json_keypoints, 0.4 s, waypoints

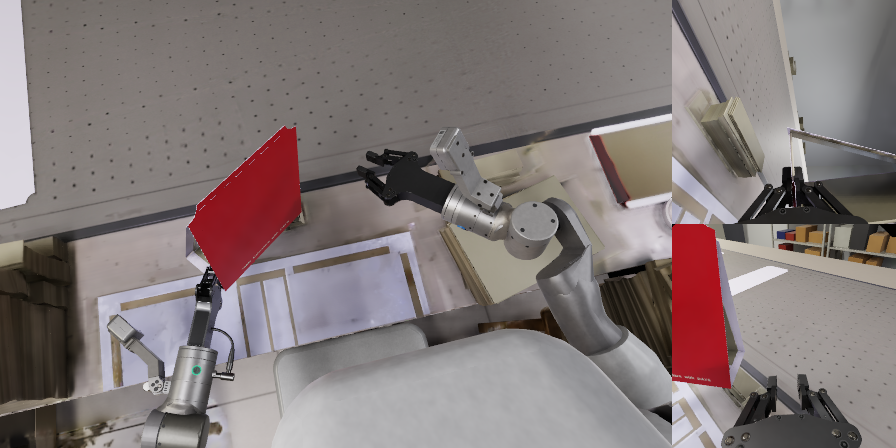R 415 -64 211, 68 70 -22, 72 -70 -1, 22. L 332 206 136, 94 -30 -13, 10 -11 99, 2. Camera 128 52 840, 31 -7 -95, -22 -98 0
{"right": {"points": [333.6, -148.3, 237.2, 400.1, -49.6, 211.6, 430.1, -78.8, 211.0]}, "left": {"points": [219.2, 242.3, 151.8, 333.5, 204.6, 147.2, 331.3, 207.0, 125.3]}}

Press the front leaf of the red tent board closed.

{"right": {"points": [353.4, -133.3, 245.4, 434.2, -47.6, 218.2, 452.7, -70.0, 218.0]}, "left": {"points": [292.0, 249.4, 162.7, 399.9, 196.6, 154.2, 398.2, 199.9, 134.6]}}
